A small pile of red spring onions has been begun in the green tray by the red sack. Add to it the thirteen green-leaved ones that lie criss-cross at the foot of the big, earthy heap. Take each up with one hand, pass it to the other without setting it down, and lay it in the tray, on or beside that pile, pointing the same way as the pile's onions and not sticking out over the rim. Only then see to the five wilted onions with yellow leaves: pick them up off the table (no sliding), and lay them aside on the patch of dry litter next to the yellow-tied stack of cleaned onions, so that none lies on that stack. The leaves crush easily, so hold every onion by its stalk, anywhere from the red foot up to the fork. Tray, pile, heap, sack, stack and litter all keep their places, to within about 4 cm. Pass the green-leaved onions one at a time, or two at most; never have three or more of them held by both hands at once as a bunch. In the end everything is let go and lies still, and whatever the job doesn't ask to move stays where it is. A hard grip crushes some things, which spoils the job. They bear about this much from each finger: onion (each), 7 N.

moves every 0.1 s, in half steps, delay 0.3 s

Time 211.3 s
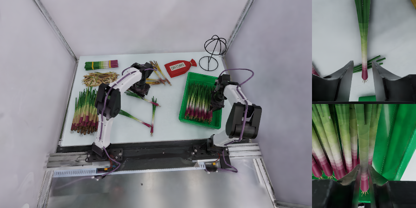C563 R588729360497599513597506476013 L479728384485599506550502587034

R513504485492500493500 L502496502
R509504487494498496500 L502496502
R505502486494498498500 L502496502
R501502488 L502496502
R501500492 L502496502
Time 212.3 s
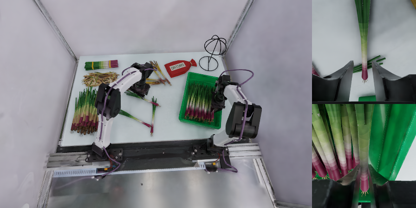C563 R590730359500599510597502477013 L479728384485599506550502587034

L502496502
hold
L502498502
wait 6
R498498502500500500507 L500512500
R498498502500500500507 L500524502
R500488502502500500506 L500546500
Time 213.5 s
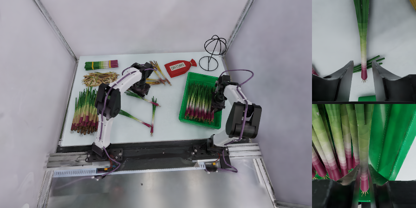C563 R590730358500600510597502477013 L480728384485599507550501587034

R500480502 L500562500500498500500
R500462502 L500562502
R500448506 L502552504
R501446514506500500500 L504538506
R501442518508500499500 L502532504
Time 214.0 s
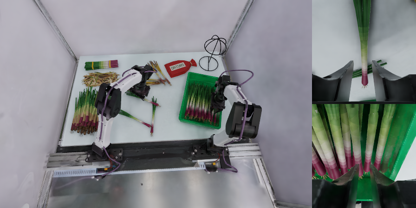C563 R590730357500600508597502477020 L479733384485599507550501587034

R501446514508500499500 L500530500
R501448512508500499500 L498530496
R501450512510500499500 L496530494494498504500
R501452514510500499500 L494532494494498504500
R501458514510500499500 L494530494494498504500
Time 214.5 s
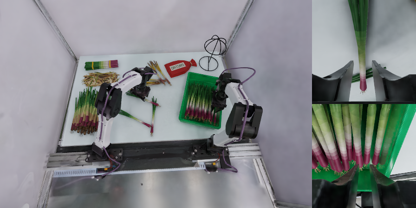C563 R590725357500600506597502477020 L480735385487599509550499587034

R501464514510500499500 L494534494494498504500
R501470514510500499500 L495536492492498503500
R501472516510500499500 L495538492492498503500
R501472518510500499500 L495540492492500503500
R503472518512500499500 L495540492492500503500
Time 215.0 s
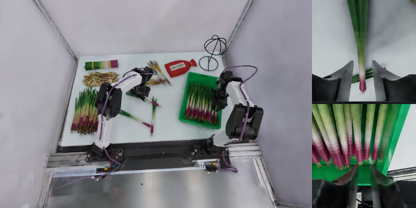C563 R590721357500600506597502477020 L480736385487599510550498587034

R501476516510500499500 L495538490492500503500
R501486510508500499500 L497536492492498503500
R500494504 L497534490492498503500
L497532490492498503500
L497530492492500503500
